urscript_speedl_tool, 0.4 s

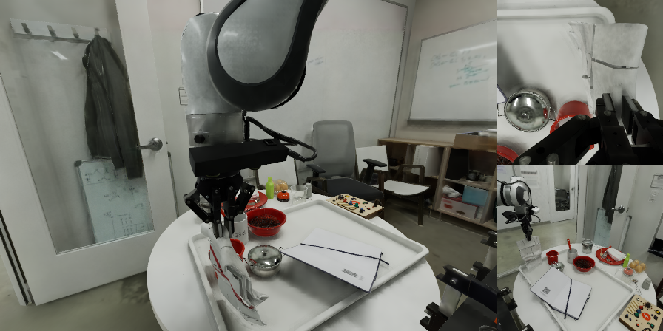R -53 210 331, 1 100 0, -90 1 -44, 9. Camera 442, -1 25 97, 100 3 0

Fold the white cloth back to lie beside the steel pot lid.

speedl(in_tool([0.003, -0.003, -0.003, 0.00, 0.00, 0.00]), a=5)
rq_move(255)
